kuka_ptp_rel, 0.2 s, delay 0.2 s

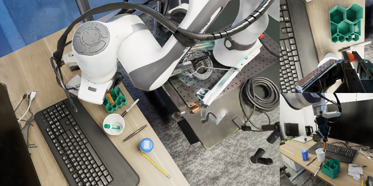R joints 7 17 -9 -119 -8 137 -87, 594 -37 243, 4 -13 -99, -100 -2 -3, 14. Camera 607 241 863, -17 -32 -93, -88 48 0

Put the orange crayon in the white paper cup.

PTP_REL {A1 0.39, A2 0.48, A3 -0.04, A4 0.17, A5 -0.25, A6 0.28, A7 0.52}
GRIP(0.0)
